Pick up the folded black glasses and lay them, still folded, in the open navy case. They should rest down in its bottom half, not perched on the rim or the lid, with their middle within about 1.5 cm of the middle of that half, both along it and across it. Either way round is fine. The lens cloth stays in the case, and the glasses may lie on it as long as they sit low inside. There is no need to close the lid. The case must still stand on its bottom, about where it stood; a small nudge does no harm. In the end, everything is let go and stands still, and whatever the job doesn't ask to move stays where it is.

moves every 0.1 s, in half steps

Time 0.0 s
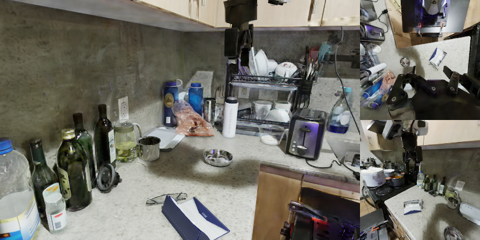C518 R537521401512599510450515415088e633452335

R496518501500498500460
R491536501500494500460
R476578502499486502462
R463616504497476503472
R445652506494464504482
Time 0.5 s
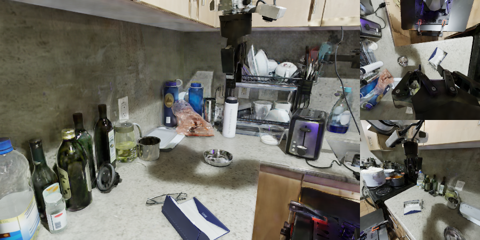C518 R533531402511599510455514412051e630451337

R432674508492454506492
R416680509491446507500
R406680509489440507500
R392672511487438506500
R382666512485438505500
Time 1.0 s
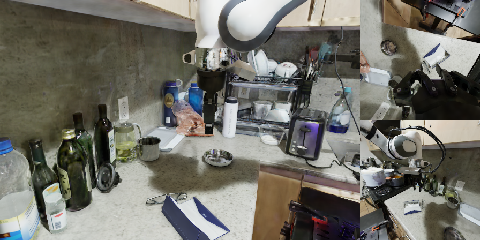C518 R518564403504600508488509401047e613450348

R370662514486440504500
R361658517486442504500
R357650520487448502500
R357646522489456502500
R373630519491468501500
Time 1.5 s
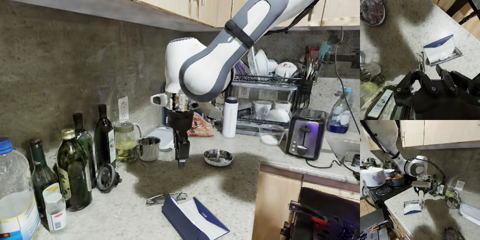C518 R497592405501600502520502402047e585458362

R388616516493478502500
R416586511495488502500
R435562509497494503500
R456532506
R470512502
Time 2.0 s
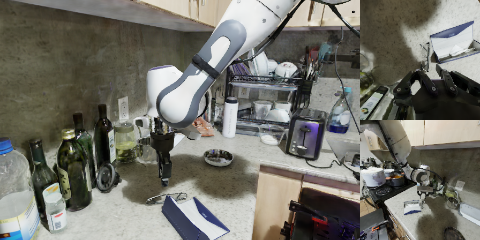C518 R486607407502600501526500403047e570468369

R478500501
R485496499
R490498499
R494500498
hold
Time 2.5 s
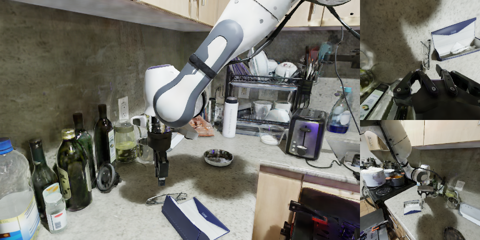C518 R484606407500600500527500404047e570469369

hold
hold
hold
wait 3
R492510499
R484520499
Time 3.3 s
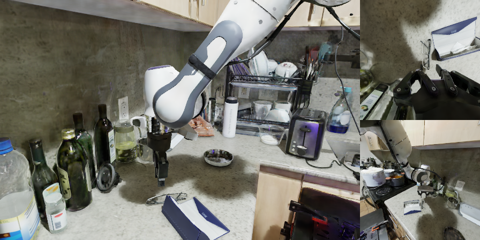C518 R483607407500600500527500404047e569470369

R483548500500498500500
R483574500
R489584500
R493584502
R495566502
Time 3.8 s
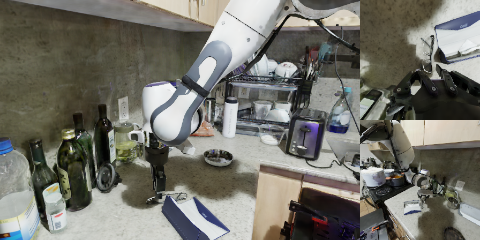C518 R482619406500600500528499404047e563476372

R494546504
R496530505
R496520505
R499512504
R499506504
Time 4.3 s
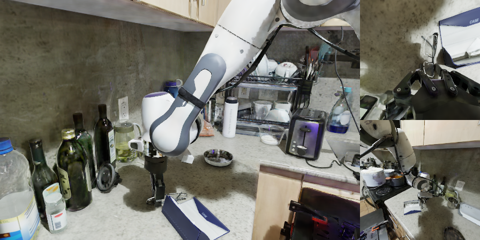C518 R481625406500600499528499404047e560480373

R501502504
hold
hold
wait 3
R501500503501498498460
R501500503501498498460
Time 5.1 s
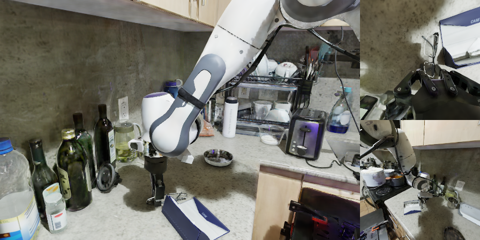C518 R481625406500600499528499404040e560480373

R501500503501498498460
R502500501501498498466
R503500499501498498466
R503500499500500500466
hold
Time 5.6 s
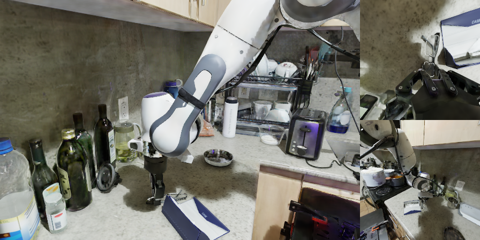C518 R481625407500600500529500404034e560480373

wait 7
R503488499
R503474499
R508444496496510499490
R513414494492520497490
R528388486482548496490
R540372478473572497490
R556380467466590501490
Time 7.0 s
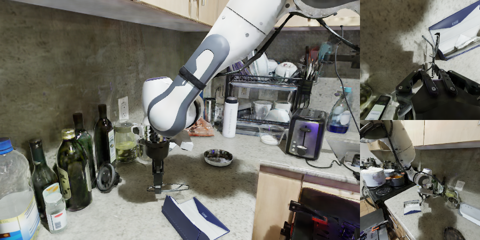C518 R483613407501600493506493400034e566474372

R571392461465598505490
R586418454463602508490
R598436450464604511490
R604460445467602516490
R605476448472600520490
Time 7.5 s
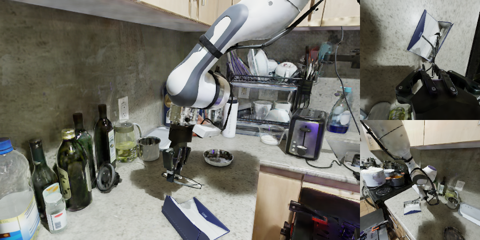C518 R496602402484595474448470420034e580463369

R597502451479588518490
R590518455486576516490
R561524466493552513490
R536524476499532510490
R514510490502516507490
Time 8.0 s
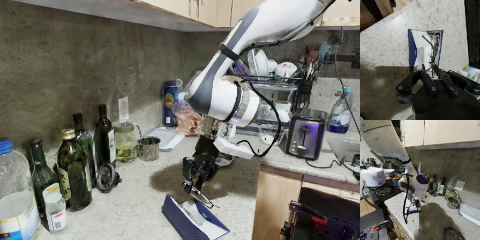C518 R508608394467591475424459449034e586459366

R503498499502508505490
R498494506502504505490
R498492506502504505490
R498492506502504505490
R498492506
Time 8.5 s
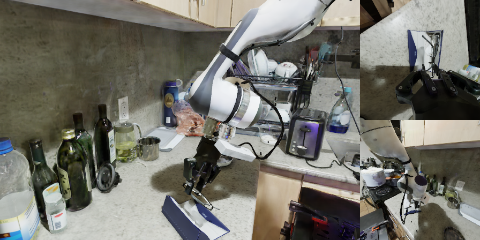C518 R508608394466591476424458451034e586459366

R499494504
R499494502
R502494501
R503494499
R503496499
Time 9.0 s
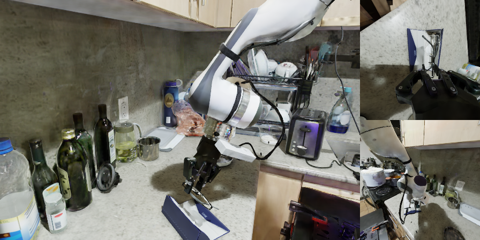C518 R508608395464590477424457451034e586459366

R503496499
hold
hold
hold
hold
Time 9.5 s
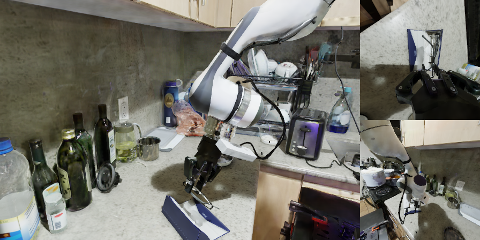C518 R509607394464590477424457451034e586458366

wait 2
R494510494
R489518488500498500490
R481538481
R474556478503496499490
R467566478
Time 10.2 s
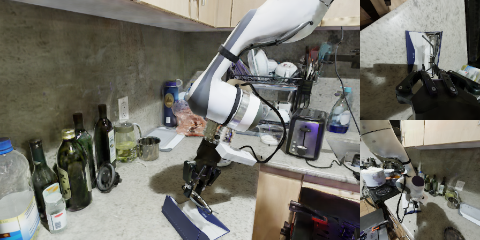C518 R508610391464590477425457450034e585459366

R460570482
R458562487
R458554492
R461544495
R465536496
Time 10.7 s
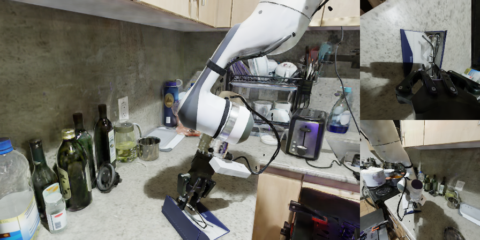C518 R504617388465591476425458450034e578464370

R471526498
R477522500
R480518502
R482516502
R484516503
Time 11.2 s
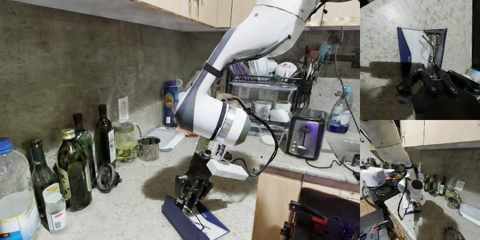C518 R502618388464590477425457450034e576465371

R485516501
R487516502
R490512503
R496508505
R499502504
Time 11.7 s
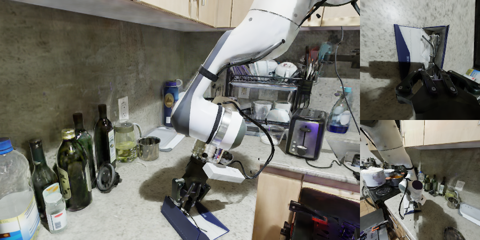C518 R500620388465591477425458449034e574467372

hold
R502496501
R503496499
R503496499
R503496499
R503496499
R503496499
R503496499
R503496499
R503496499
R503496499
R503496499
R503496497
R503496497
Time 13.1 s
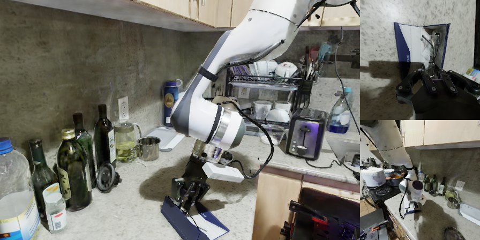C518 R500620388465591477425458449034e574467372

R503498497
R503498497
R503500497
hold
hold
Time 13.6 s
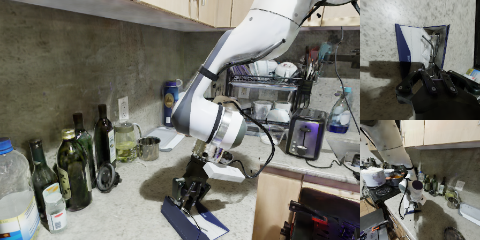C518 R501620388465591477425458449034e574467372

hold
hold
hold
R498500499499500502514
R498500499499500502508
R498500499499498502508
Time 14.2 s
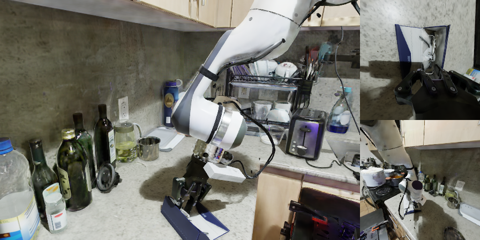C518 R501620388465591477425458449041e574467372

hold
hold
hold
hold
hold
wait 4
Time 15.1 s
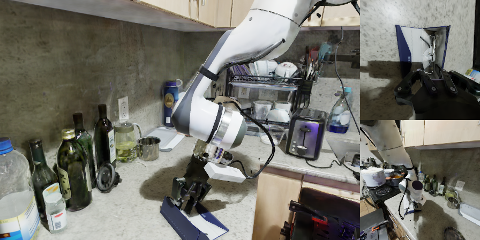C518 R501620388464591477425457449042e574467372

hold
R503488503
R506478506
R519452513
R534432518
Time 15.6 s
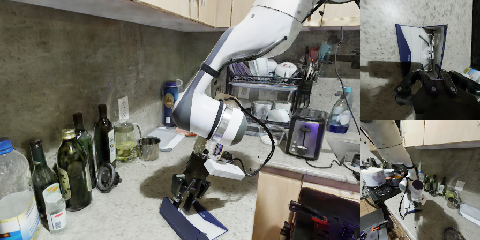C518 R500617389463590477426456449042e577465371

R553406525
R567388528
R565396521500504494540
R559412512500504494540
R544446501500504494540
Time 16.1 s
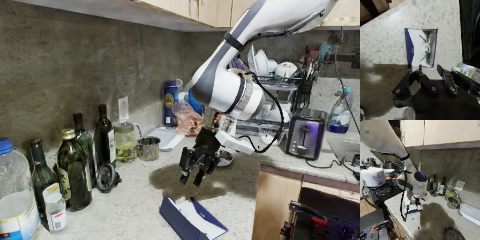C518 R507600395462589477427455448058e590456363

R534474495498502493534
R523494493498502493525
R518504496499502491516
R515506499501502492506
R513504500500502494500
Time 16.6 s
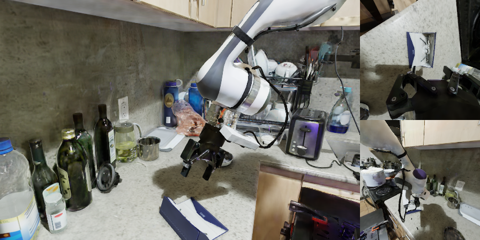C518 R509598394463590476426456448088e594454360

R509502499
R506500500
hold
hold
R499498497
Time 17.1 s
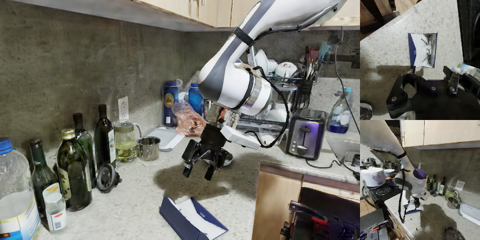C518 R510598395464590477425457449087e594454360

R497498497
hold
hold
hold
hold
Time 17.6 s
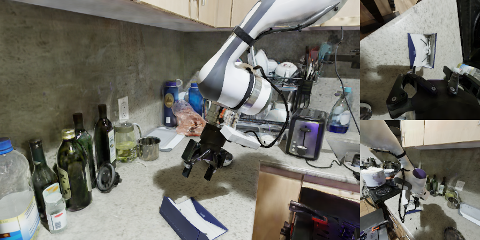C518 R510598394464590477425457449087e594454360

hold
hold
hold
hold
hold
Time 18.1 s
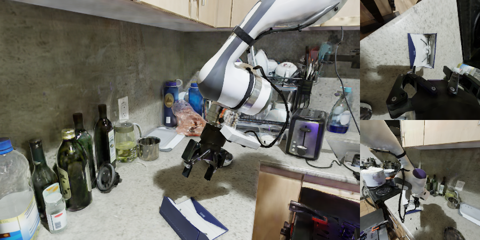C518 R510598394464590477425457449087e594454360

hold
hold
hold
hold
hold
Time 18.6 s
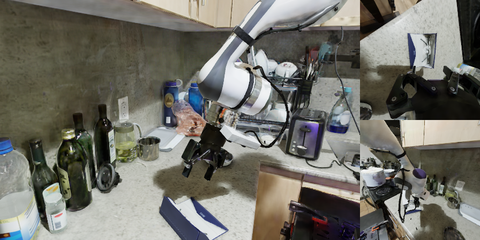C518 R510598394464590477425457449087e594454360

done
